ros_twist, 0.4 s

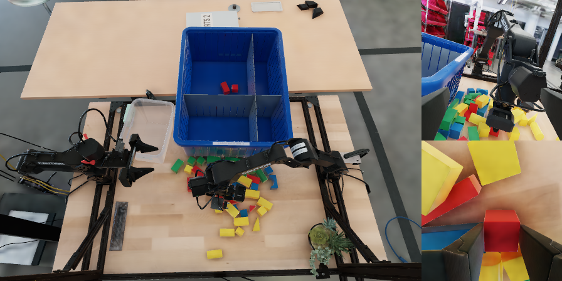R -84 -10 30, 0 0 -100, 23 97 0, 27. L -11 220 234, -3 -100 5, -97 4 23, 80. Camera -334 20 1026, 44 0 -90, -2 -100 -1

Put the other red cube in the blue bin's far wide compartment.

right_twist: {linear: {x: 0.004, y: -0.003, z: 0.076}, angular: {x: 0.01, y: 0.00, z: -0.02}}
right_gripper: {position: 0.013}
left_twist: {linear: {x: 0.000, y: 0.000, z: 0.000}, angular: {x: 0.00, y: 0.00, z: 0.00}}
left_gripper: {position: 0.080}
